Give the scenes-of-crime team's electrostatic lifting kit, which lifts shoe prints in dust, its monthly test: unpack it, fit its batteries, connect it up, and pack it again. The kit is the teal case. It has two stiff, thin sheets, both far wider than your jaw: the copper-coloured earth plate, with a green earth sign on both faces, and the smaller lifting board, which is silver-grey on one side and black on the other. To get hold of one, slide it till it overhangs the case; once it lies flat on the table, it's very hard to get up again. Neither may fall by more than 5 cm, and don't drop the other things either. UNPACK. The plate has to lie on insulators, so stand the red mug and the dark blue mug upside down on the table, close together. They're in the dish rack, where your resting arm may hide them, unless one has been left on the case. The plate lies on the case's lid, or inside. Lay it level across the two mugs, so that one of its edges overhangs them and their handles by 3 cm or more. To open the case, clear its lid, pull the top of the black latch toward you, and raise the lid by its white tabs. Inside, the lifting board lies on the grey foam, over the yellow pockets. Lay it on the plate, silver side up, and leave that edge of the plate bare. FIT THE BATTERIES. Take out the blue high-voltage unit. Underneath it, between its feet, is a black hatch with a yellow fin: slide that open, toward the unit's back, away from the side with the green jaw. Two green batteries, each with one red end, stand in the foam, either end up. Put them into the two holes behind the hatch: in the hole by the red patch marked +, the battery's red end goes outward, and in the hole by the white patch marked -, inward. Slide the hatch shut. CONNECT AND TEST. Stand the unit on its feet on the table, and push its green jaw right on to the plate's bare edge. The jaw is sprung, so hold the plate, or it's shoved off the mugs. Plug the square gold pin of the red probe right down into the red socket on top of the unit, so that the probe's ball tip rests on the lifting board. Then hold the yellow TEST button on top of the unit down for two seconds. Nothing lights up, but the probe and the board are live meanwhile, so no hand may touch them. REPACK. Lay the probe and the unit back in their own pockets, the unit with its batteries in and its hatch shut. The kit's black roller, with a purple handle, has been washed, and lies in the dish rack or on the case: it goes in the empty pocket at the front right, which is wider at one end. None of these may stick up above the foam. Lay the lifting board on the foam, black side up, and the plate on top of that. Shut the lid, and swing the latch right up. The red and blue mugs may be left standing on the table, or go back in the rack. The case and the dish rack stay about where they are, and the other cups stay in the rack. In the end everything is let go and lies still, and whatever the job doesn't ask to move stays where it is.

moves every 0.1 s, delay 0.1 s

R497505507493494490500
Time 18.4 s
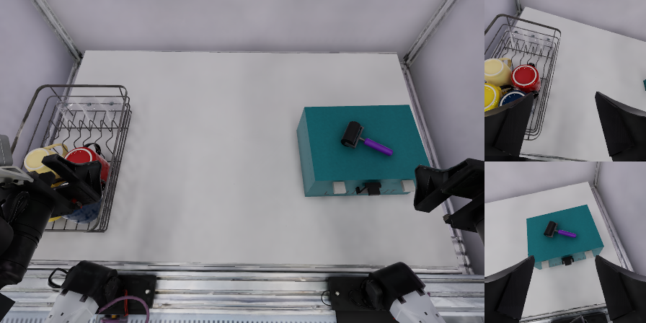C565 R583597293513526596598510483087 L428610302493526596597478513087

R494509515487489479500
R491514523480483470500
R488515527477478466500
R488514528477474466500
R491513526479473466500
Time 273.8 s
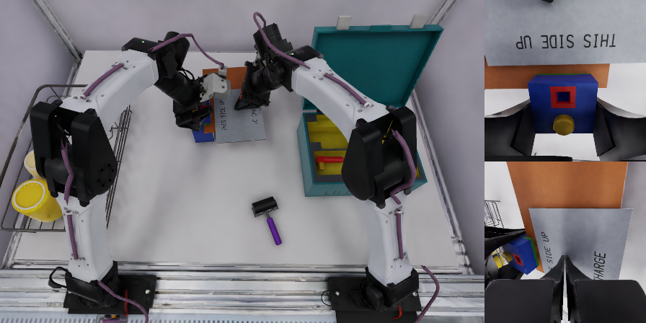C565 R499656367449578535584555499000 L476662360551586504508500400073

R500515492496499497500 L495493501
R500515492496499497500 L495492501
R500515492496499497500 L495492501
R500515492496499497500 L495492501
R500515492496499497500 L495492501
R500515492496499497500 L495492501
R500515492496499497500 L495492501
R500515492496499497500 L495492501
R500515492496499497500 L496493500
R500515492496499497500 L498493500
R500515492496499497500 L498493500
R500515492496499497500 L498493500
R500515492496499497500 L499494500
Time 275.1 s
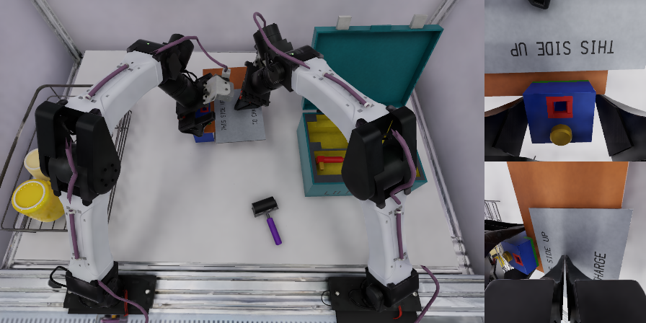C565 R499656367449579534584555499000 L476663360550586503507499400086

R500515492496499497500 L499495500
R500515492496499497500 L500495500
R500515492496499497500 L500495500
R500515492496499497500 L500496500
R500515492496499497500
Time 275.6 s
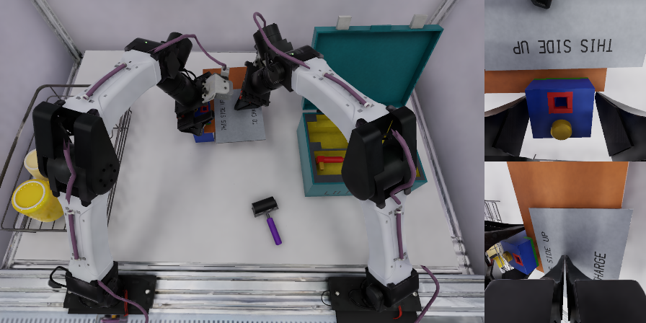C565 R499656367449579534584555499000 L476661360551586504508500400086

R500515492496499497500
R500515492496499497500 L500502500
R500515492496499497500 L500502500
R500515492496499497500 L500502500
R500515492496499497500 L500502500
R500515492496499497500 L500502500
R500515492496499497500 L500502500
R500515492496499497500 L500502500
R500515492496499497500
R500500492499499499500 L496492500502499499500
R500484492502499500500 L492483499504498499500
R504470489505497500500 L489474499506498498500
R507456486508495500500 L488467498507498498500
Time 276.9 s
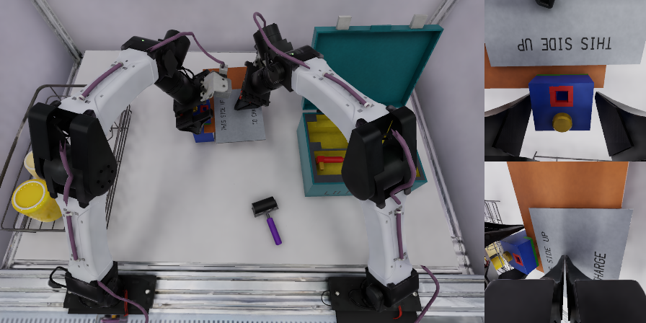C565 R499656367449579534584555499000 L475659360551586506509502400086

R525452469512483493500 L488467498507498498500
R539449457516472488500 L489471496506498498500
R552444447519463487500 L492485495503499499500
R558439444522458488500 L495495494
R562439444516470492500 L493499505495494500500
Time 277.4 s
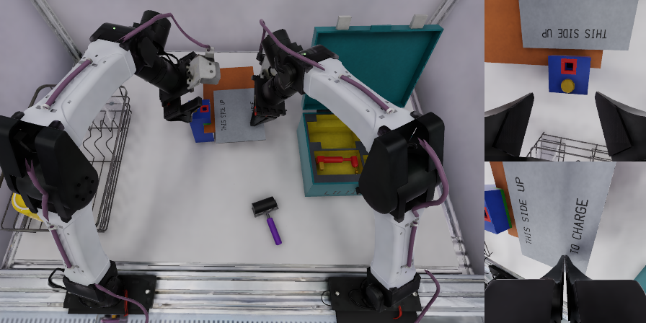C565 R512653350456587523590540520000 L471645361554583517512512401086

R561443444510484495500 L489499516491488500500
R546454456501505499500 L485495527488482499500
R533466468494521500500 L483499531485479499500
R521477483490532501500 L487511515484484500500
R516484489487540501500 L493518500485490501500
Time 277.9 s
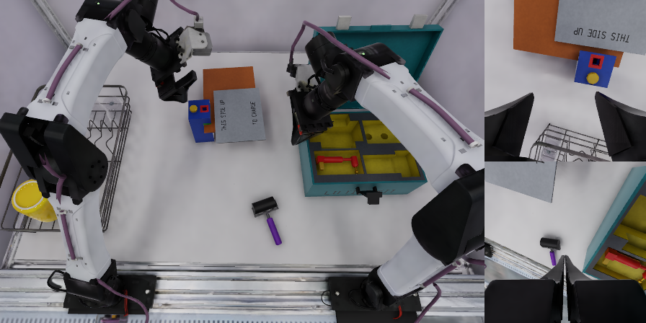C565 R534642331465593515592530525000 L467637372553581524527510404086

R514484493486544501500 L498521488487495502500
R513484495487547500500 L500516491491497502500
R513485497488548499500 L501515497494498501500
R513487500489549498500 L501514499495499501500
R514489503489550496530 L501513501497499501500
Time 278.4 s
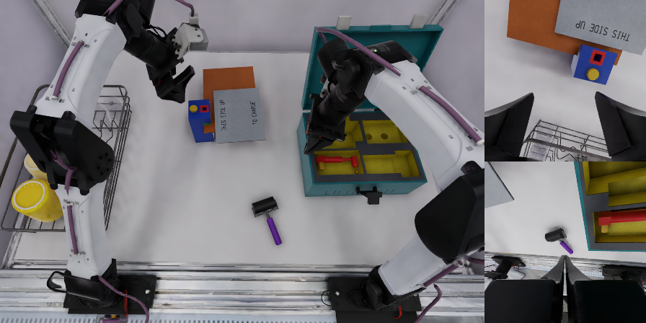C565 R541643325479597506593522472000 L465639370552584519533501406086

R515491504489550495530 L501511501
R517493505490550493525 L500506501
R518493507491550492500 L500503501
R520494509492550490500 L500502501
R522497510492549489500
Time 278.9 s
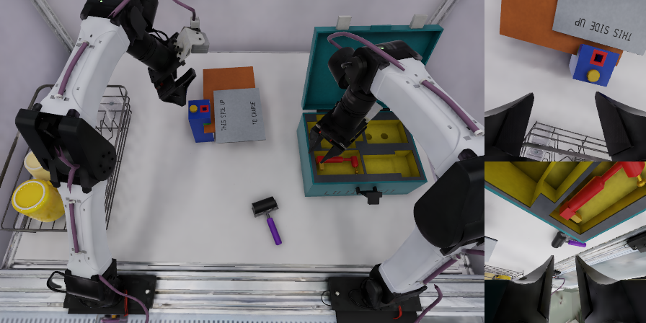C565 R548646323492599491565499424030 L465642370551584517534498406086

R525502510492547487500
R527506510491545487500 L500498502
R526509511492539488500 L500498501
R524512513493533489500 L500498501
R515504512498522493500 L500498500
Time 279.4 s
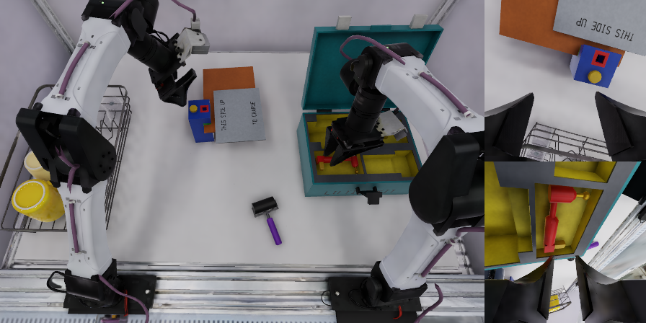C565 R559654323501596472519472406030 L465643370551584517534498406086

R507495511503514496500 L500497500
R501487510506508498500 L500497499
R500487510507505499500 L500497499
R500487510508504499500 L500497499
R500487510507504500500 L500497499
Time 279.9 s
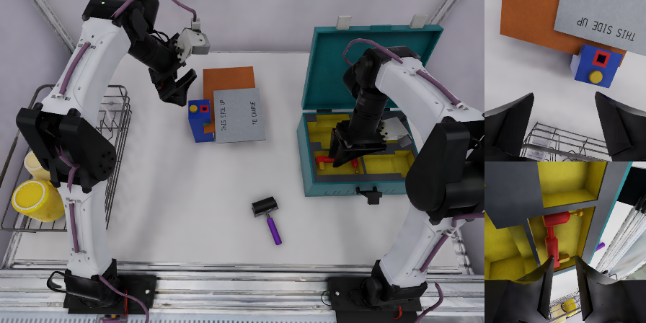C565 R562657324503594466506466406030 L465643370551585517534499406086

R499488509507503500500 L500497499
R499489507506502500500 L500497499
R500491503505501501500 L500497499
R500492502504501501500 L500497499
R500495502503500501500 L500498499
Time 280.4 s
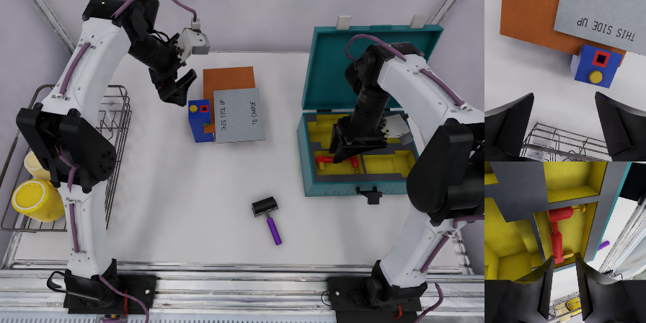C565 R561655326502595470503470405030 L465643370551585517534499406086

L500498499
R499502501 L500498499
R499503501 L500498499
R499503501 L500498500
R499503501
R499503501
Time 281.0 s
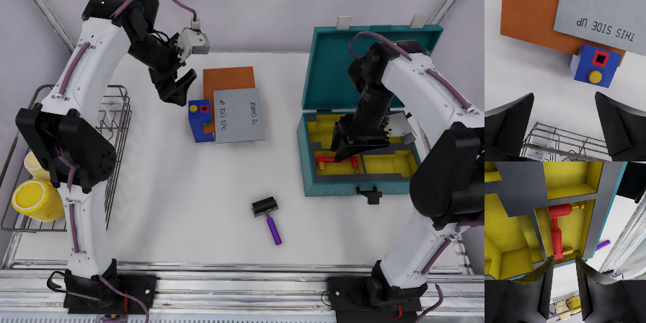C565 R562653326502596472503472404030 L465643370551584517534499406086

R499502500
R499502499
R499502499
R499502499
R501508500
R502514501
R503518501
R503519500
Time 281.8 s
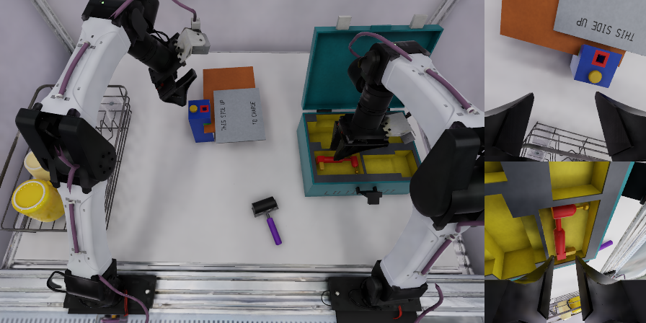C565 R562654327502596474502474404030 L465643370551584517534499406086

R502515499
R501511499
R501511498
R501513497
R501513497
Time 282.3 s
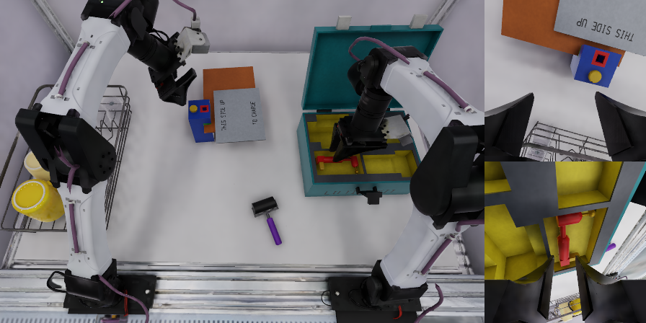C565 R562657328501597474502474403030 L465642370551584518534499406086

R501515497
R501515498
R501515499
R501513500
R501511501
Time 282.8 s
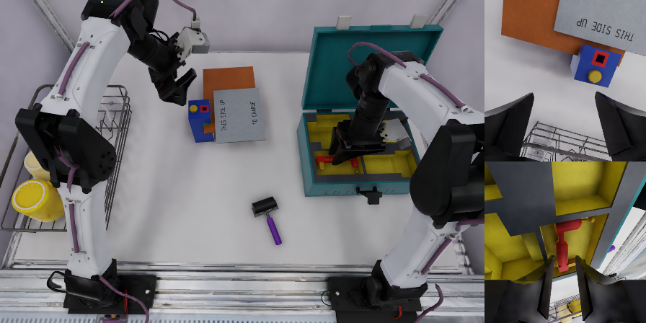C565 R562659327501596473503473404030 L465642370551584518534499406086

R501510501
R501510501
R501510502
R501509502
R500506503
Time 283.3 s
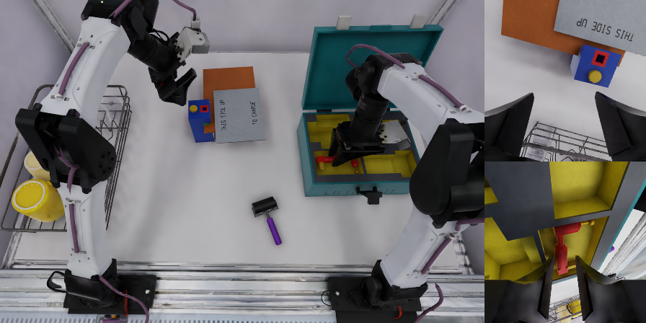C565 R562661326501596471503471404030 L465642370551584518534499406086

R500504504
R500503504
R500503504
R500503504
R500502504
R500502504
R500502504
R500502504
R500502504
R500502504
R500502504
R500502504501501499478
R500502504501501499478
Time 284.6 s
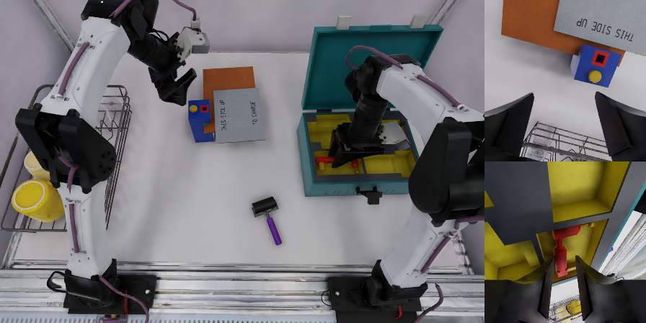C565 R562661326501596471503471404026 L465642370551584518534499406086

R500501501500501499485
R501500498499500499492
R500500498499500499492
R500500498499500499492
R501500498
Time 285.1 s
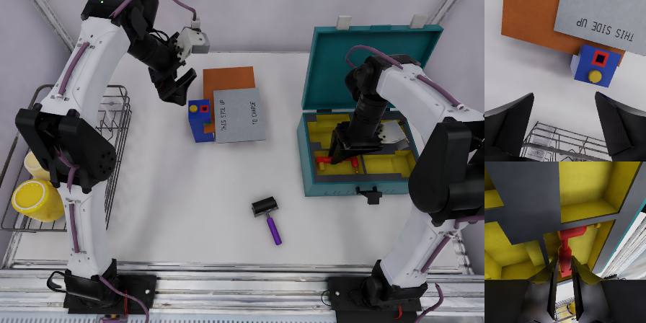C565 R562662327501596472503472404017 L465642370551584518534499406086

R500500498
R500500498
R500500498
R500500498
R501500498
R501500498
R500500498
hold
R500500498
R501500498
R501500498
R500500498
R500487498504500500490
R500473498509500500490
R500461498515500500490
R500448499520500500490
R499445511529499497490
R499449520534498493490
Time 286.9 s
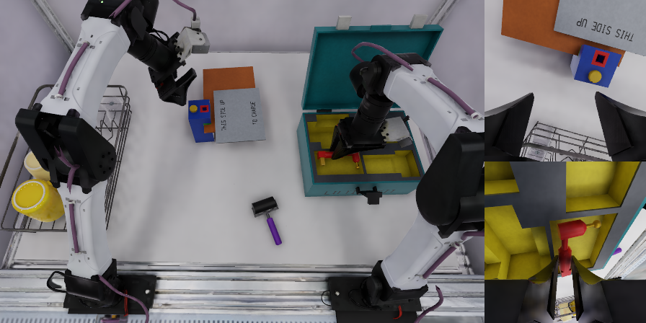C565 R562656330501599486503486401017 L465642370551584518534499406086

R496458528537498490490
R491464534539498488490
R486460538542499489490
R484452541545501490490
R478442535548502494490
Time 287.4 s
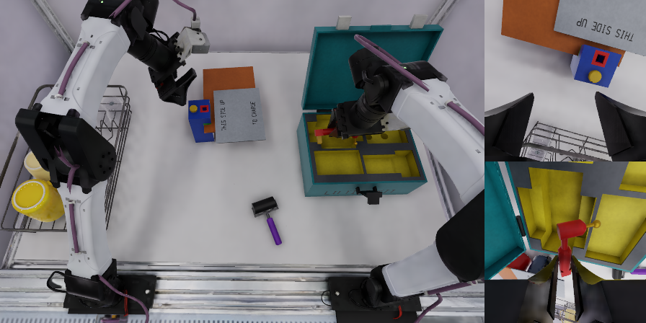C565 R559647342511595531508530405017 L465642370551584518534499406086

R473435529550503496490
R458438513549500501490
R445440503549498504490
R436438509546499508490
R433433520544501512490
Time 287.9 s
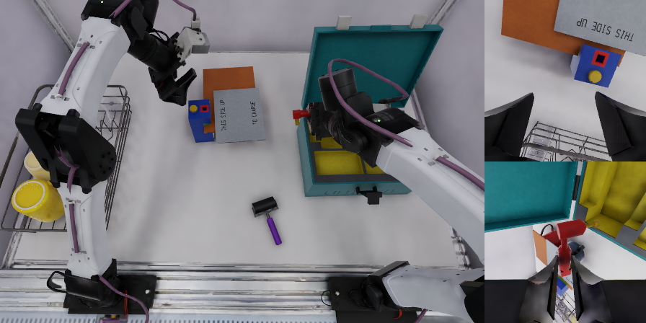C565 R542636347510567574515572433017 L465642370551584518534499406086

R433431531540504515490
R434440530535505517490
R436457519526504515490
R437461511522502514490
R446466503517501512490
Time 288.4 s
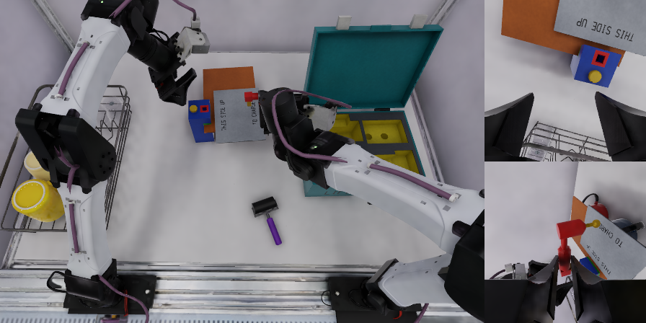C565 R513629355502537593508592463017 L465642370551584518534499406086

R452473498513500510490
R462482495509499507490
R466488493506498504490
R471492496504498503490
R474493500503498502490
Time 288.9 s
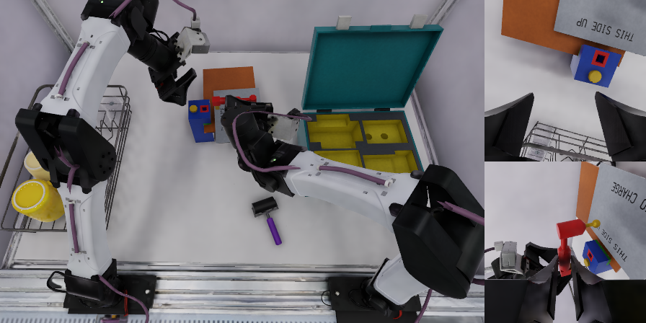C565 R496633354496530595505595470017 L465642370551584518534499406086

R480490512503499502490
R486488520503499502490
R489484528504499503490
R492483531504499503490
R494480524503498502490
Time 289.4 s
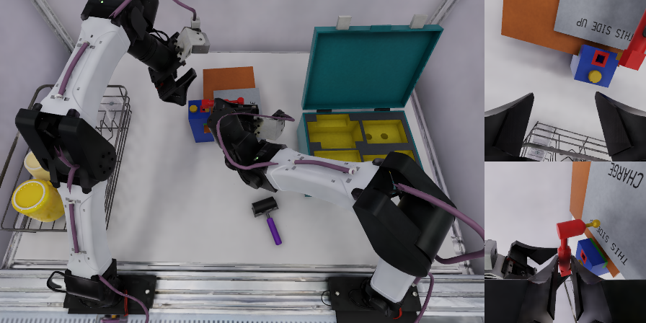C565 R490639359496530595506595470017 L465642370551584518534499406086

R494477513503498502490
R492480503503497501490
R492485500503497501490
R493492500503497501490
R494498500502497501490
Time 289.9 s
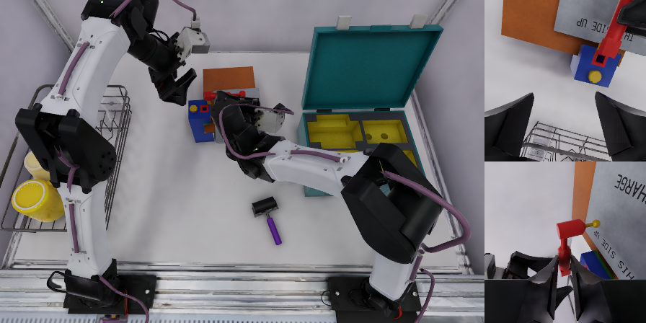C565 R491640364497529596504596471017 L465642370551584518534499406086

R495497499502497500490
R496494497501497499490
R495490497501497499490
R496487497501497499490
R496488497501497499490
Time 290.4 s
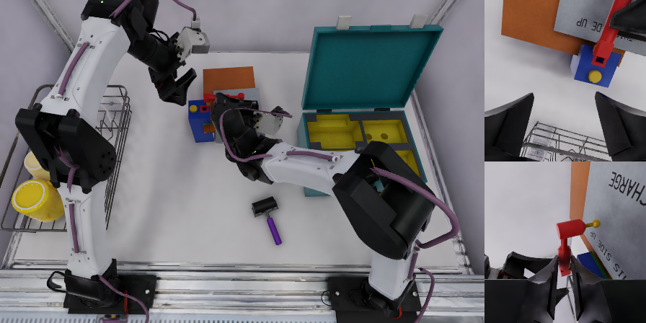C565 R490643364496528596502596472017 L465642370551584518534499406086

R496488497501497499490
R497488497501497499490
R498488498
R498488498
R499489498
